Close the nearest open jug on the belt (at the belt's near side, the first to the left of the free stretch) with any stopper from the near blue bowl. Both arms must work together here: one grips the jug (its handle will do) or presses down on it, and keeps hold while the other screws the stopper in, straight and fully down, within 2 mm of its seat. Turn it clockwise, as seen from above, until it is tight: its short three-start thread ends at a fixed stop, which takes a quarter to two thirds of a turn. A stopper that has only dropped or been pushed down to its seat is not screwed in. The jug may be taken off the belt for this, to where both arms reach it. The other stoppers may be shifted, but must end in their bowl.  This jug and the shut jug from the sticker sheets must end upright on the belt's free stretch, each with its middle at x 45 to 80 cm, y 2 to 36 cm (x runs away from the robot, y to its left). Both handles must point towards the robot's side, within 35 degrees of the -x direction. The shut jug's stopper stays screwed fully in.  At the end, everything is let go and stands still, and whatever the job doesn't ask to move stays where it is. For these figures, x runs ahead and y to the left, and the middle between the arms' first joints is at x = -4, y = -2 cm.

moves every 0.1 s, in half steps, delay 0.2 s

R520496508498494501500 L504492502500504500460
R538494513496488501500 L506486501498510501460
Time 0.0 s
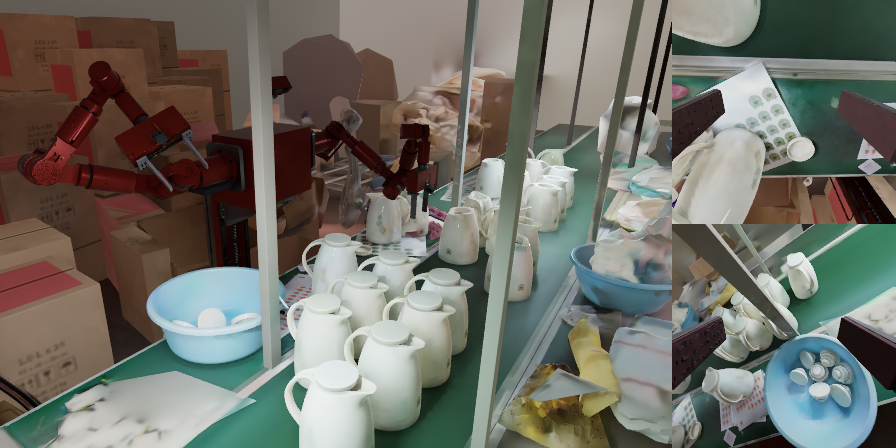C520 R411578539566562457426541446094e326573535 L577655692498600498444497417094e564630731

R576488530492474503500 L514468503494520499471e526456538
R610480544488464503500 L522454507492528498490e532438551
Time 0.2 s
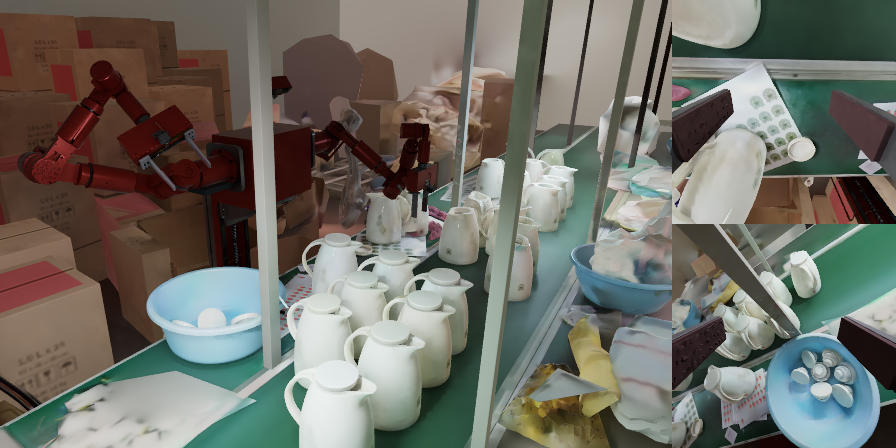C520 R415577540568562460429541443094e327571535 L578653692498600498441498419060e566627732

R623482549488460503500 L529446511490534500495
R627482552488458503500 L533446509490540500500
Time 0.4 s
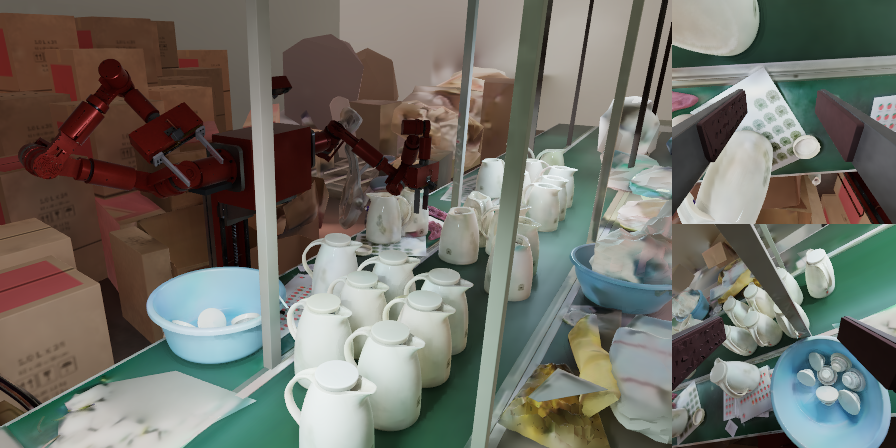C520 R426575545572561468437538432094e329565535 L580648693499600496433497426053e568622736

R626494554489458505500e549418508 L534460511490540500500e516450542
R623504557487460506500e559420506 L534474511489540498500e513458547
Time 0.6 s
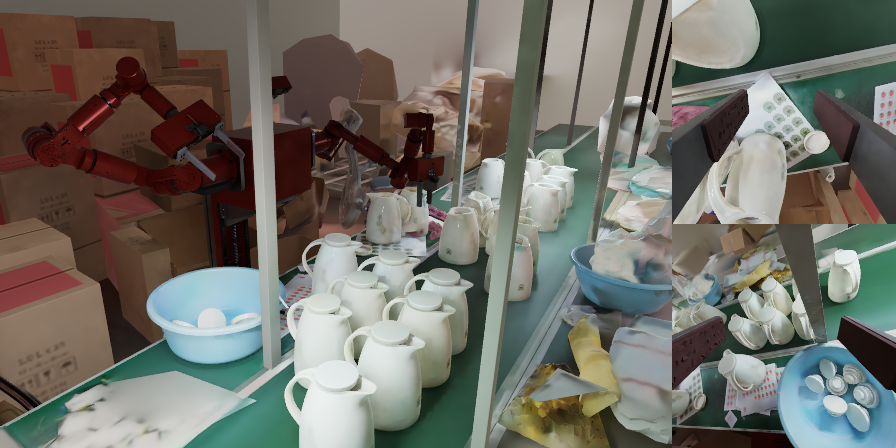C520 R440573551576561477449533421094e333557536 L584643694499600494423495437053e571617740

R617520558487460506500 L535488512489542498500
R616532561488460503500 L534496511489542498500
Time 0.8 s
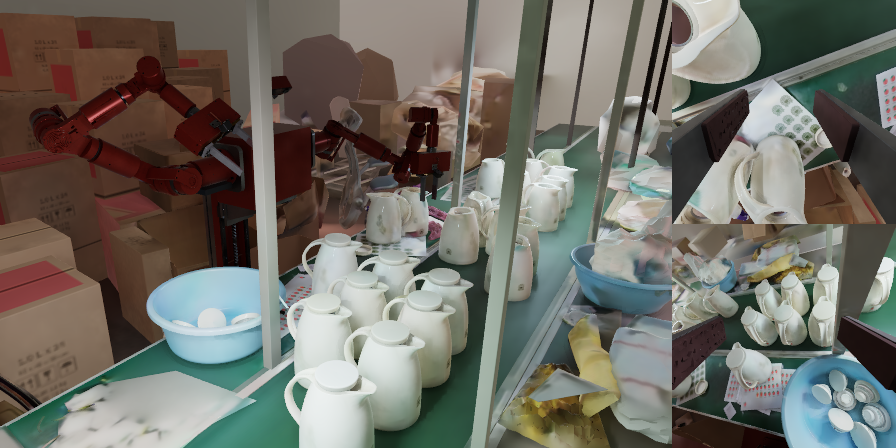C520 R453573557577562486461529413094e340549536 L588640695498600490414493450052e572613744

R610548563488460503500 L534498511490542500500
R605558566489460505500 L536498510490542500500
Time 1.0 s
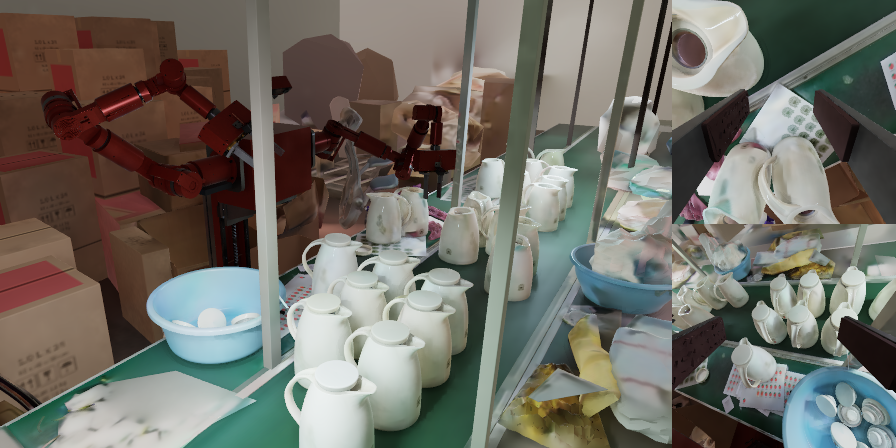C520 R466575564579562495474525407094e349542535 L591639697497599487407493465052e572611747

R602570569489460505500 L536498510489542498500
R599578571489460505500 L534498511489542498500
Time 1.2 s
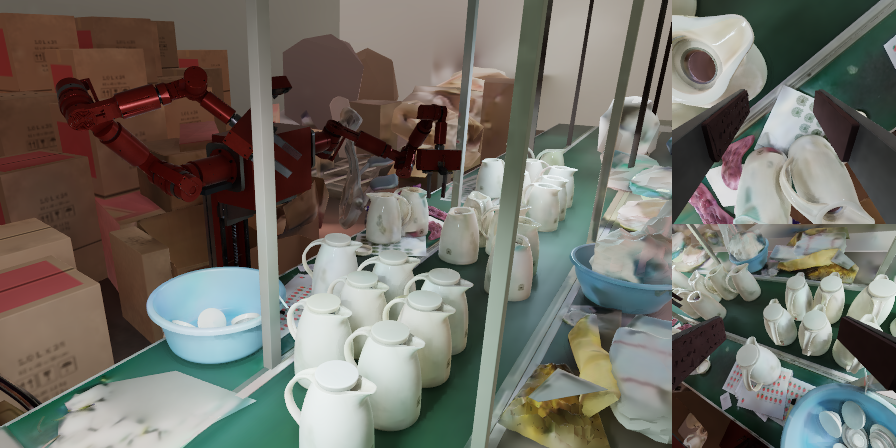C520 R477581571578563504488521403094e360537533 L595639698495599485402492481052e572609749

R585584573488460503500 L534498511489542498500
R577588574486458505500e631500493 L534498511487542499500
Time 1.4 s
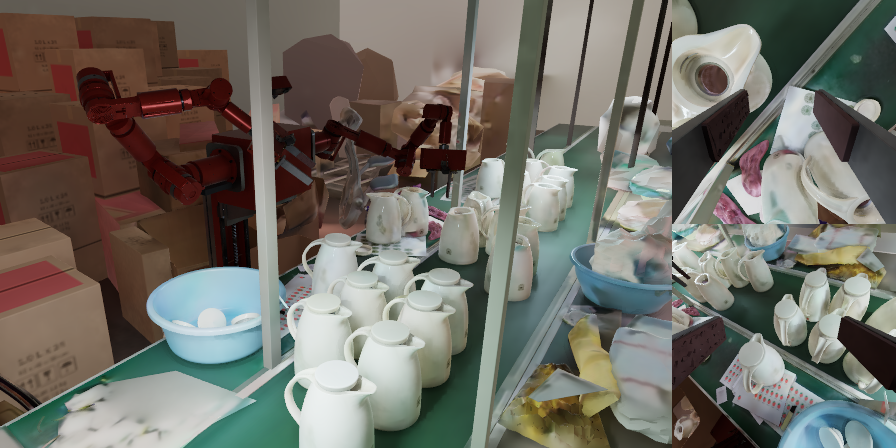C520 R488589578575564513502517402094e373535531 L599639699494598483400493497052e573608751

R556596576486452505500 L536498510487542499500
R538604578487450506500 L536498510489542498500
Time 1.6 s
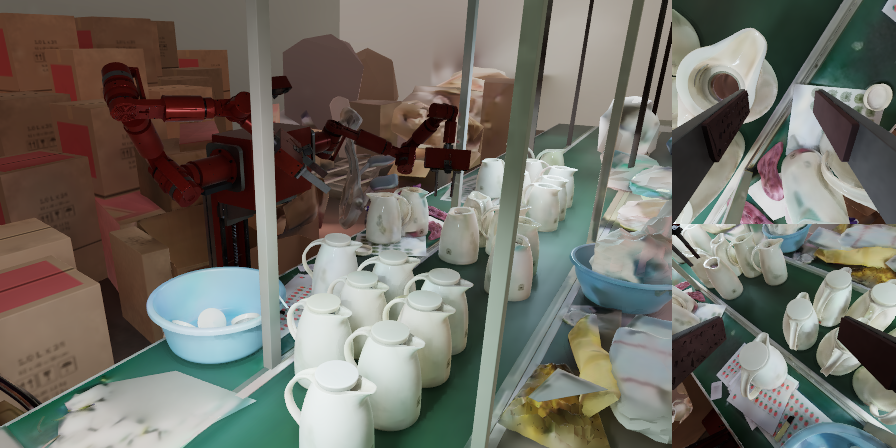C520 R497598586572566521518513402094e387535530 L603639701491598480401494514052e573606752

R518614580486448507500 L534496511489540498500e504480485
R503618583485446506500 L533496509489538498500e504478481
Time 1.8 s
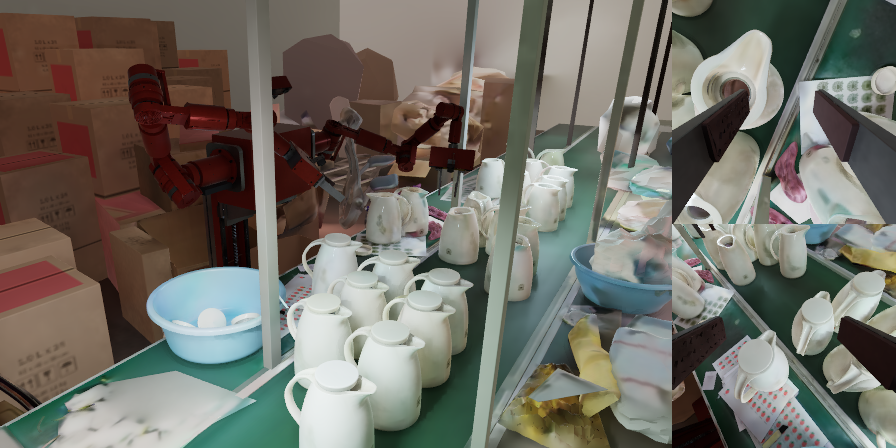C520 R501609594566568531535508407094e400539528 L606639702488597478405495530052e573603752

R494610574486450505500 L525498505490532500500
R492598566489456505500 L522498504493526500500
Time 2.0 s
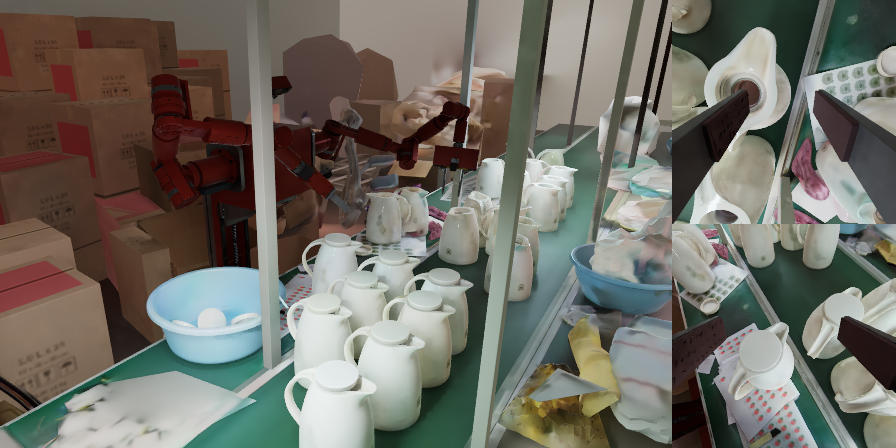C520 R502621603557572540553504416094e412546526 L610639704486596476410497544052e574601751

R493568546492470503500 L516498502494516499500
R495542528494480502500 L509498499496510501500
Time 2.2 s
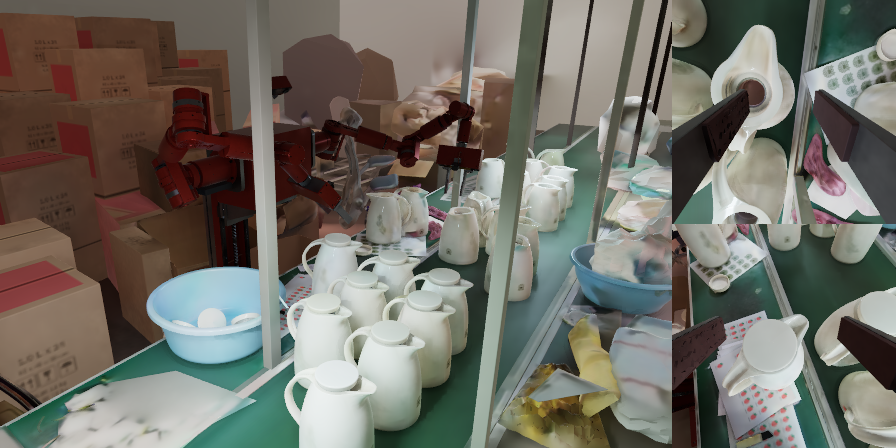C520 R501631610549574546567502425094e421552526 L612639704483596476415498553052e574598750

R498518511496490501500 L503500498497506499500
R497506502
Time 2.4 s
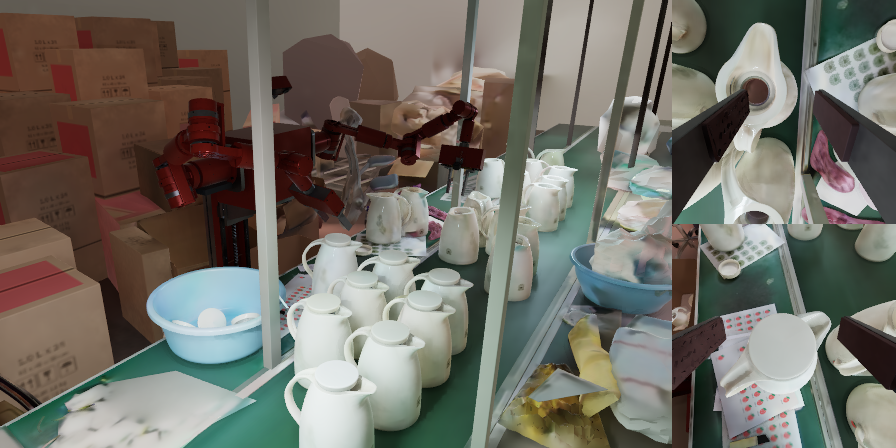C520 R501635613546575548572501430094e425556526 L613638705482595476417499556052e574597749

hold
hold
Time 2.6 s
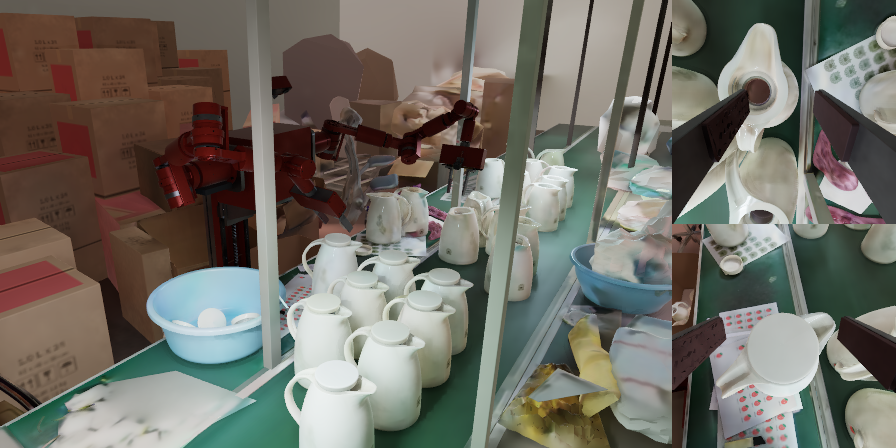C520 R501636613545576548573501431094e426557526 L613638704483596476418500557052e574596749

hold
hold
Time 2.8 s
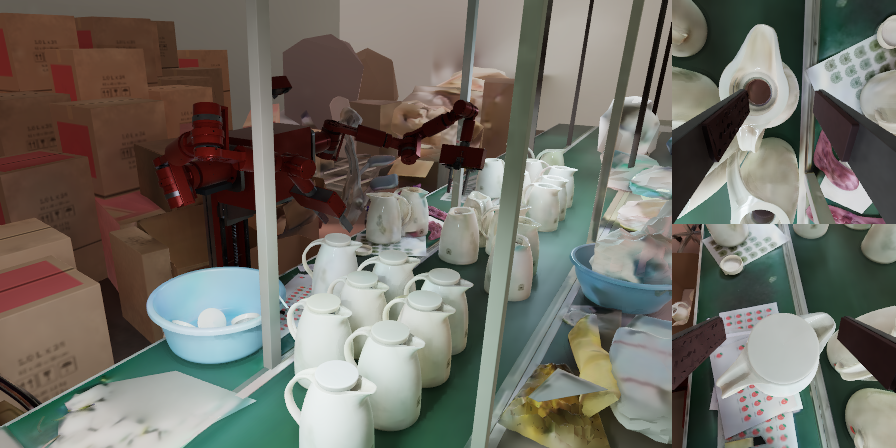C520 R501636613545576548573501431094e426557526 L613638704483596476417500556052e574596749

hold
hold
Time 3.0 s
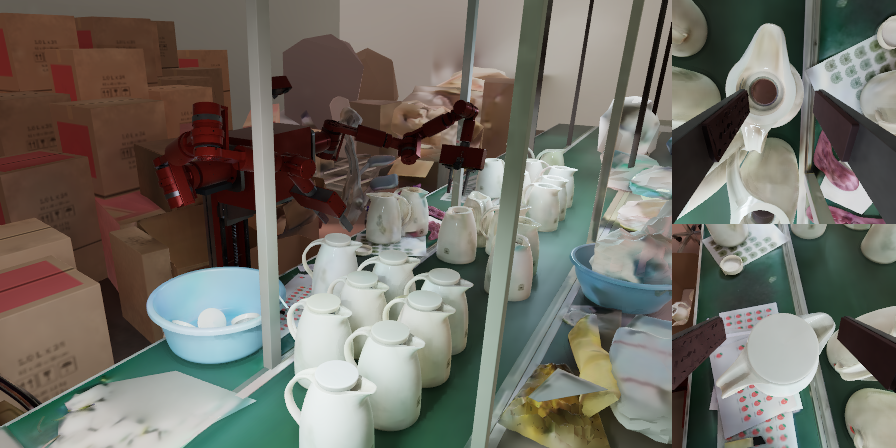C520 R501636613545576548573500431094e426557526 L613638704483595476417500556052e574596749

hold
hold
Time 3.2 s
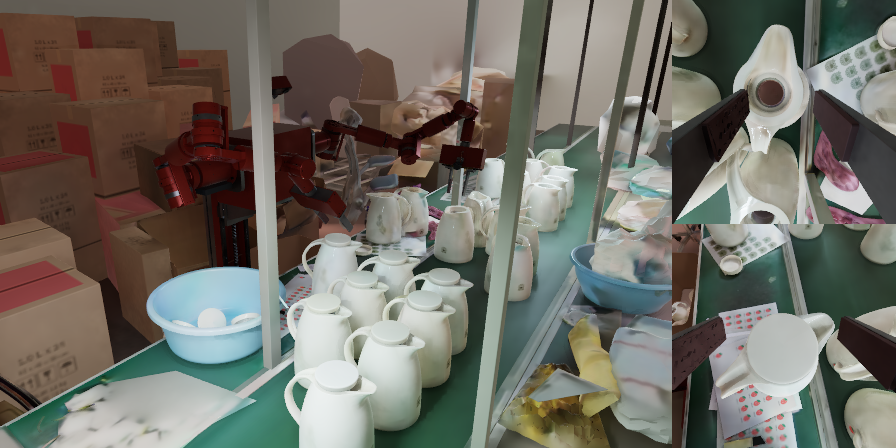C520 R501636613545575548573500431094e426557526 L613638704483595475417500556052e574596749

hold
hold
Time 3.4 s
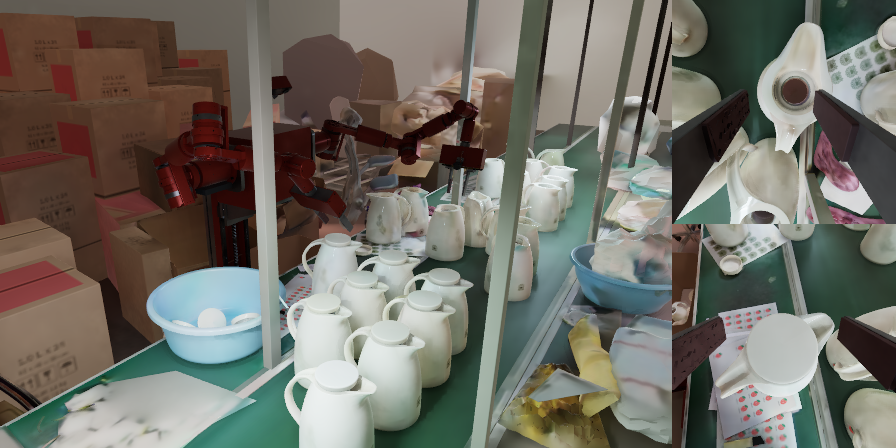C520 R501636613545575548573500431094e426557526 L613638704483595475417500556052e574597749

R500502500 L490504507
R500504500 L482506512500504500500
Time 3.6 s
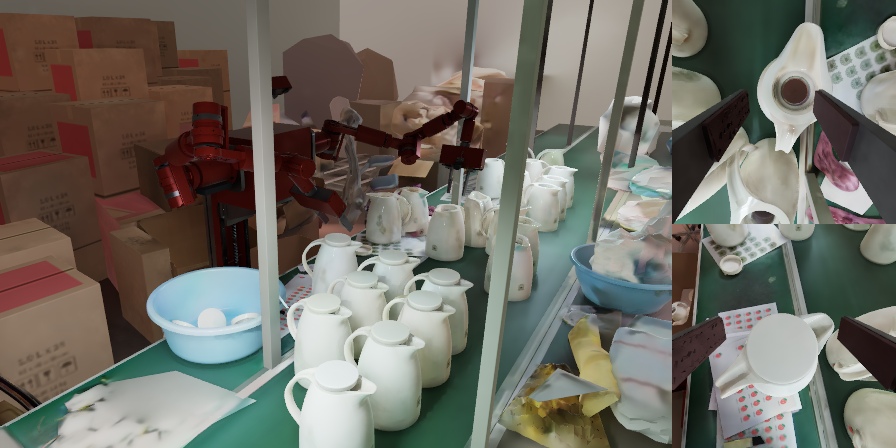C520 R501636613545576548573500431094e426557526 L613638704483595475417500556052e574597749

R500508500 L466516528501508502500
R501514502 L453522537501510502500
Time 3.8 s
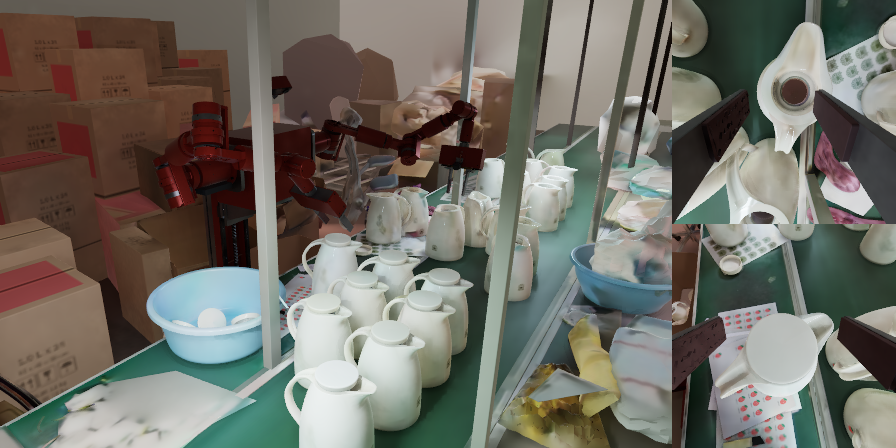C520 R501636613545576548573500431094e426557526 L612639705483595475418501557052e574599751

R500520500 L453530534500510500500
R498524501 L461534524500508500500
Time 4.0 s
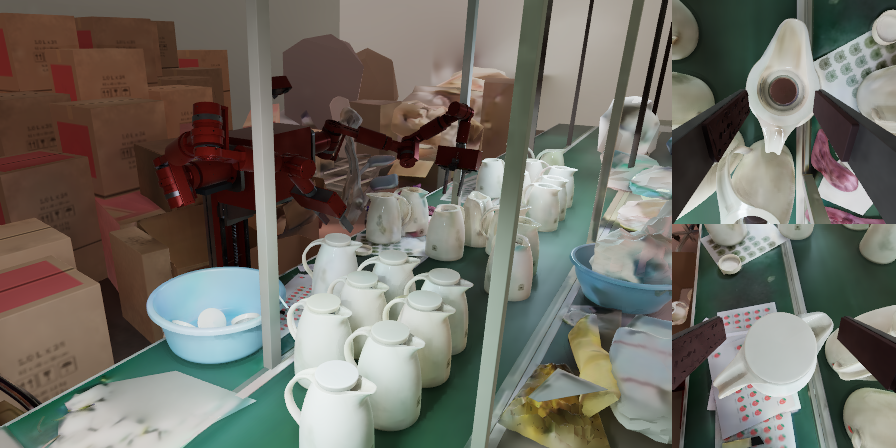C520 R502637613545576547573500431094e427557526 L607641709482595476420500560052e573603755

R498526501 L475536510e489542512
R500526500 L486536497e490538500
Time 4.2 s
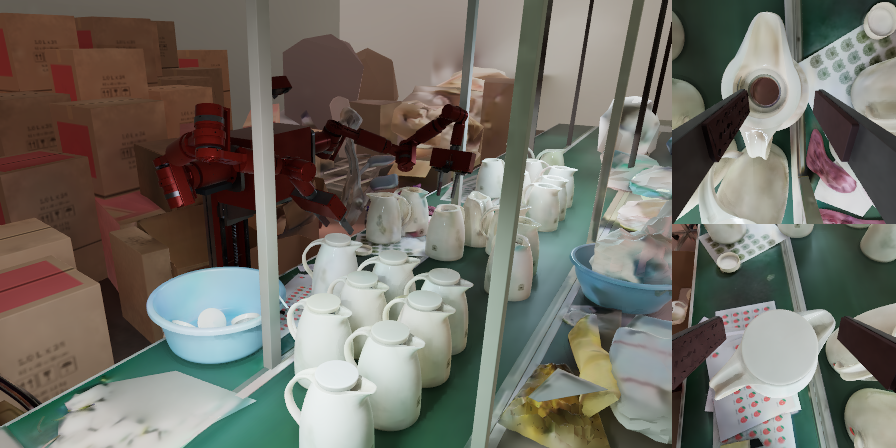C520 R502640613545576547572500431094e428558527 L603644711482595476422501563052e571608759

R500524500 L490538492
R499522503 L490538492
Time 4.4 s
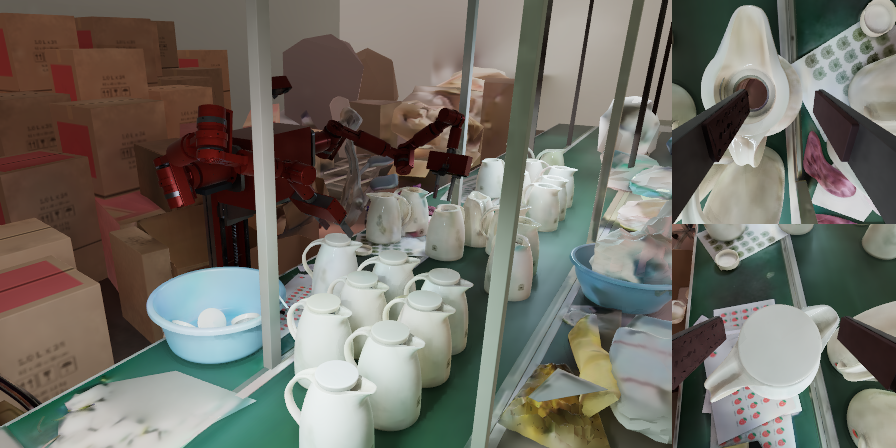C520 R501643613545576547573500431094e428559527 L601648711481595477423500564052e570611760

R499516503 L493532493
R500512500 L494526495
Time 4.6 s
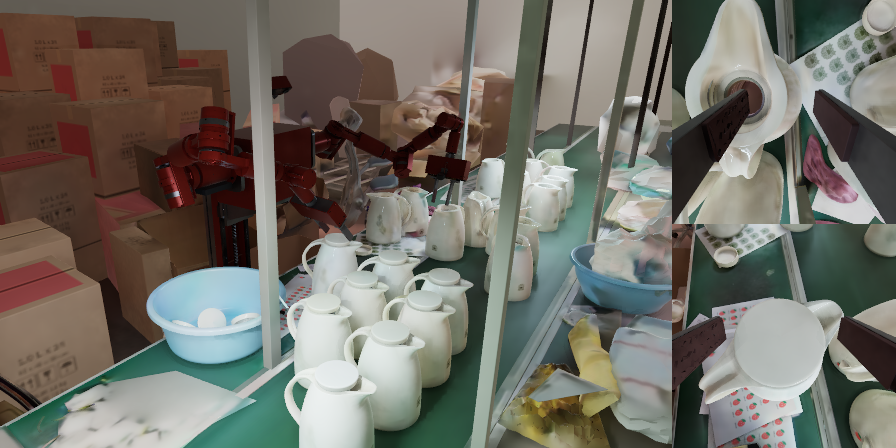C520 R501645613545576547572500431094e429560527 L600652711481595477423500564052e569614760

R500510500 L497518495
R500506500 L498512497
